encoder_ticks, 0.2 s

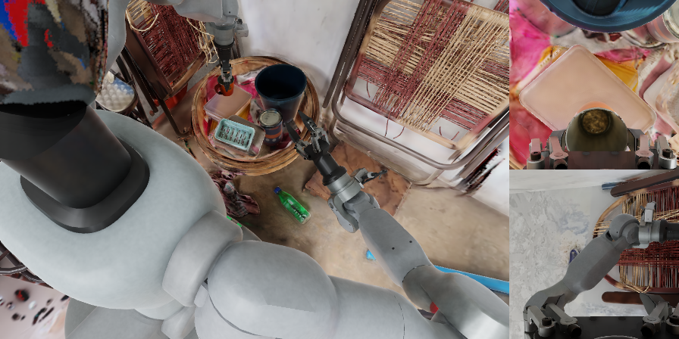R joints -5 37 -68 88 134 -25 -65, 434 -27 519, 22 89 40, 9 39 -92, 86. L joints 137 76 -28 -50 -108 29 50, 592 356 303, -6 3 -100, -69 -72 2, 63. Camera -28 -249 1122, 40 30 -86, 60 -80 0
1995,2464,1273,3054,3567,1762,1306,86,3605,2912,1727,1479,821,2380,2613,63

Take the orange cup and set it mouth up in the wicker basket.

1997,2464,1270,3054,3568,1763,1306,87,3633,2914,1723,1500,813,2385,2598,22
